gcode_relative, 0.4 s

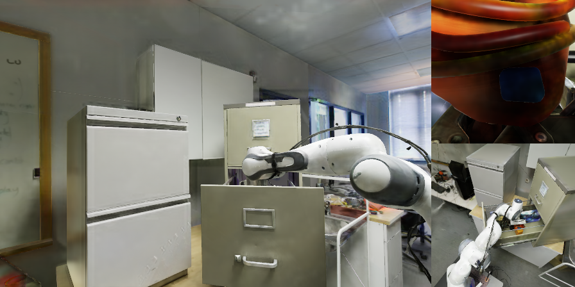R 658 -138 197, -3 4 -100, -60 80 5, 58. Camera 36 510 545, 82 -58 2, -58 -82 -2

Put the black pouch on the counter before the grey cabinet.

G91 G1 X0.0 Y0.0 Z0.3 A0.0 B0.0 C-0.4 S26.2
